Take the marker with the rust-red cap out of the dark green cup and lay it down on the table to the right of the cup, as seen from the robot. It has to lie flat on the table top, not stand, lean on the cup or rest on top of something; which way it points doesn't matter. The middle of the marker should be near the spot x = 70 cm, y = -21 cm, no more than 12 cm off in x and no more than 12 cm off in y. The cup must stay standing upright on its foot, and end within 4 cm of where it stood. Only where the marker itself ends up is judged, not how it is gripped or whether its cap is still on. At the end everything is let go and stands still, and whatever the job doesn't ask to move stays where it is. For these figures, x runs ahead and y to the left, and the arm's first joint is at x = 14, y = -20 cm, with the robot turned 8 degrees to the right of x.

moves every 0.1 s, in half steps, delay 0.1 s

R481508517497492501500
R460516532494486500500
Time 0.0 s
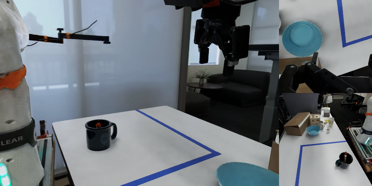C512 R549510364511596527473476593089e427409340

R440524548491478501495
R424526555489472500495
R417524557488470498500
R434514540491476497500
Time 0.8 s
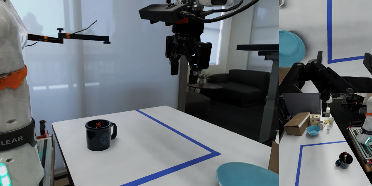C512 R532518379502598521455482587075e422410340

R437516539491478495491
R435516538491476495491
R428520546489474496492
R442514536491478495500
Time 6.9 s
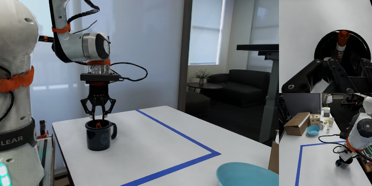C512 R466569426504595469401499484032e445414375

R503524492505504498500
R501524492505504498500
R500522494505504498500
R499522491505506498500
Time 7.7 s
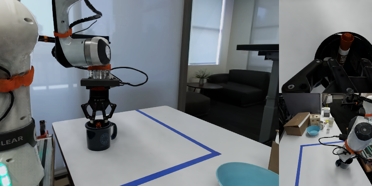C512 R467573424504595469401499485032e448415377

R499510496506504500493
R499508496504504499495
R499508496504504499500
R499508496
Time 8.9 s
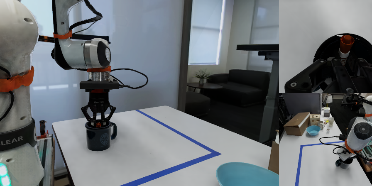C512 R467575424503596471401499487019e449415378

R499498502500500500483
R499498502500500500483
R499498502500500500483
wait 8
R501478492
R504456484
R510414474506500502490
R516376463512498502490
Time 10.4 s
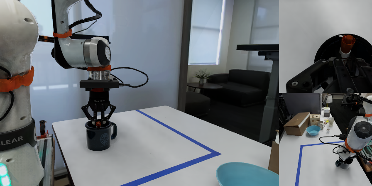C512 R467573424503596471401500487017e446414375

R537356456525498503490
R558350451535498502490
R550392452530498500490
R528436457519496501490
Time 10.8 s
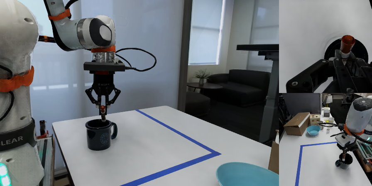C512 R473555423501599483401499488017e433409359

R504476465506496500490
R493498474
R494504481
R495506485
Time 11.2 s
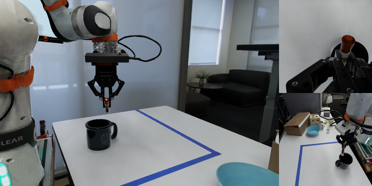C512 R476549419503599489401502487017e425409348

R498502489
R501500492
R502498494
R503498497
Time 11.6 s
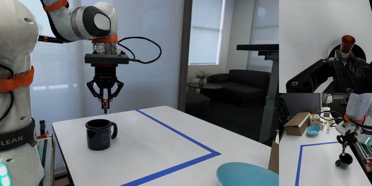C512 R475549418501599489401500486017e425409348

hold
hold
hold
hold
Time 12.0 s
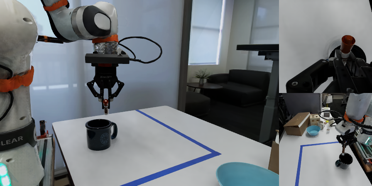C512 R475549418501599489401500486017e425409348

hold
hold
R527498501508500503490
R552498504514500503490
R581498506522500504490
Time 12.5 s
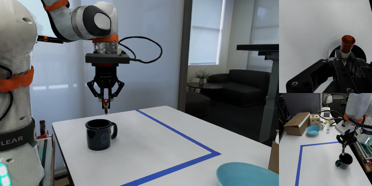C512 R476549418501599489401499486017e425409348

R598502511526500503490
R606506513526500503490
R582512513520500503490
R586520516518500502490
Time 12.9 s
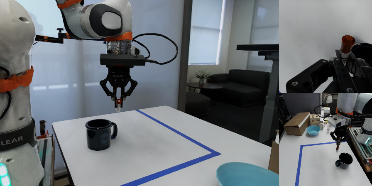C512 R488547417499600502401499486017e428409347

R589526518521500501490
R602530518523500502490
R586530515516500502490
R591534514516500502490
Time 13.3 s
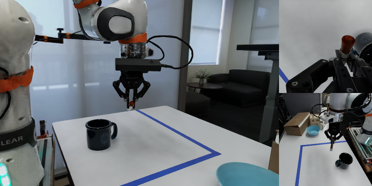C512 R499548418497599513401499487017e434409350

R593540519517498500490
R602544518521498501490
R589542513513498498490
R592548510513498498490
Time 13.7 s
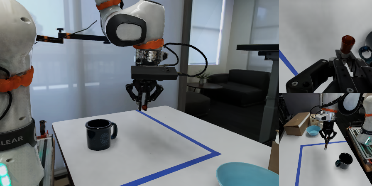C512 R510550420495597525401498487017e442409355

R597554510513500498490
R605560511517500500490
R590556503511500500490
R592564500513498500490
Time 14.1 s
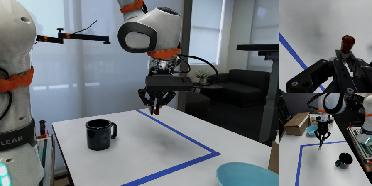C512 R521554422495594535401500487017e451412362

R592570500514498503490
R598574500518498502490
R582568496514498503490
R579578495510500502490
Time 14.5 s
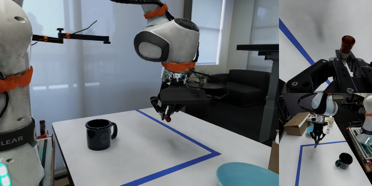C512 R531560422494589545401500487017e460416369

R575588498509500503490
R577596500509498503490
R565586498506498502490
R557594495
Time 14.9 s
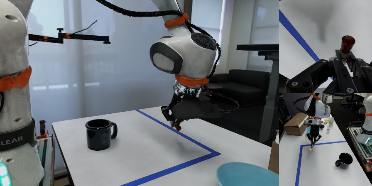C512 R541567423493585552401500487017e471423373

R546592496
R537590497
R532584495
R529576491
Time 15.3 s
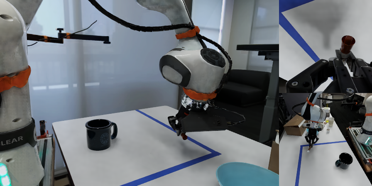C512 R546576424493585553401501486017e479429377

R525568490
R521558489
R516554487
R511550487
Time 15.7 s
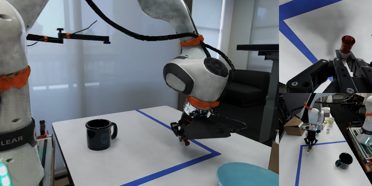C512 R549581424493585553401501486017e483434379

R509550486
R509552486
R510552484
R508546484
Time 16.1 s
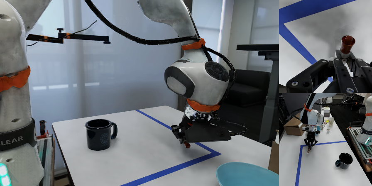C512 R550584424493584553401501486017e485436379

R506542483
R506536485
R504532484
R504532484
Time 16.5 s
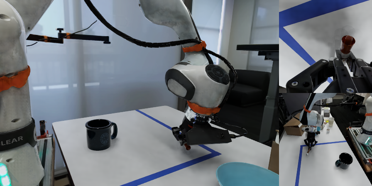C512 R550585424493584553401500486017e486437380

R504532484
R504530484
R505522487
R505514491
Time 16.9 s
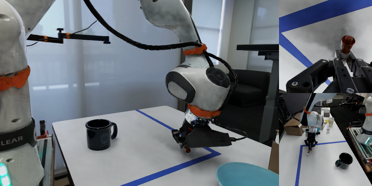C512 R550588423492585552401499486017e487439380

R506504496
R503498497
R501496498
R498496499
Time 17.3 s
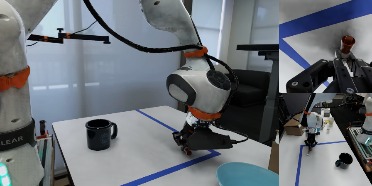C512 R551590423493585552401500486017e488440381

R496496499
R496496499
R496496501
R496496501
R496496501
R496496499
R496496499
R497496497
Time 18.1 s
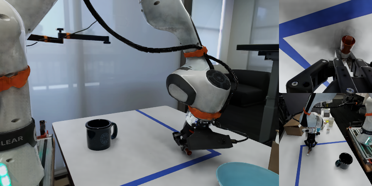C512 R551590423493586551401500486017e488440381

R497496497
R496496499
R496496499
R496498499
R496498499
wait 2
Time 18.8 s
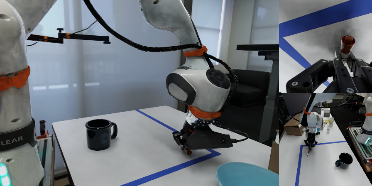C512 R551589422493586551401500486017e488439381

R500500500500500500533
R504500501500500500533
R504498501500500500532
R504494501500500500523
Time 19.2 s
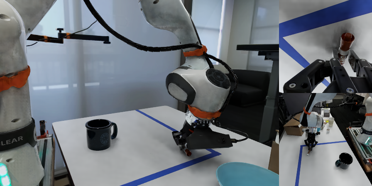C512 R551589422493586551401500486031e487439381

R503474497500500500514
R503456492500500500505
R502420488500500500515
R499392485499500502515
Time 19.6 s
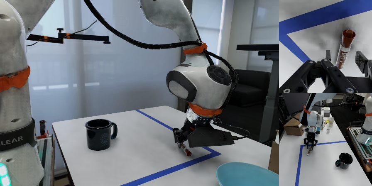C512 R552586422494586551401501486051e486437380

R495370483501500503536
R492358482503500503527
R486396486503500503524
R484438492502500505517
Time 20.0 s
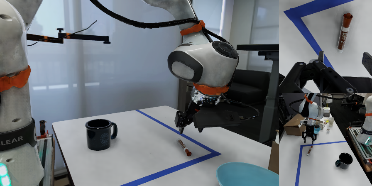C512 R554569419495586551401502486076e478428375

R482478496502500505508
R484500498500498506500
R489508500
R495506502
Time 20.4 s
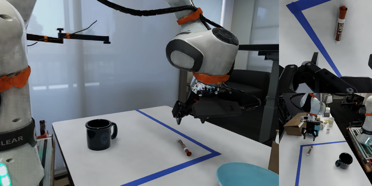C512 R552563418495586551401502487089e474424372

hold
R504502501
R506502500
R508502503
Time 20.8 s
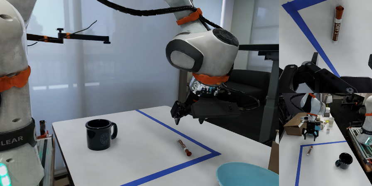C512 R551563418493586551401500486089e474424372

R508502503
R508502503
R506504502
R504504501
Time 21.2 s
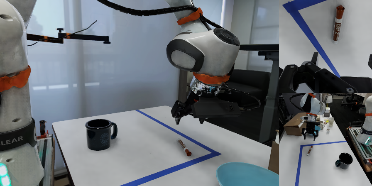C512 R551563419493586551401500486089e474424372

R502504501
hold
hold
hold
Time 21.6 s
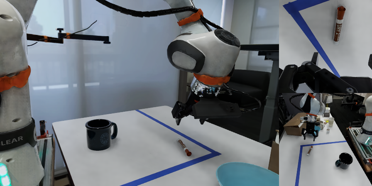C512 R552564419493586551401500486089e475424372

hold
hold
hold
hold
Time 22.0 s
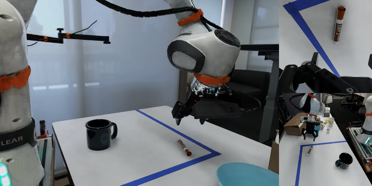C512 R552564419493586551401500486089e475424372

hold
hold
hold
hold
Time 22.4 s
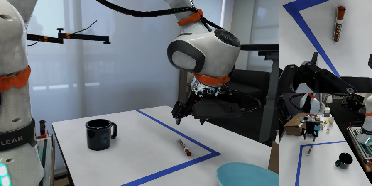C512 R552564419493586551401500486089e475424372

hold
hold
hold
hold
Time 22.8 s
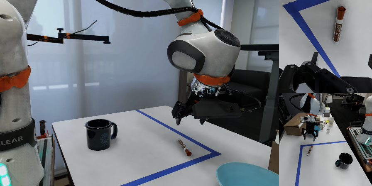C512 R552564419493586551401500486089e475424372

done
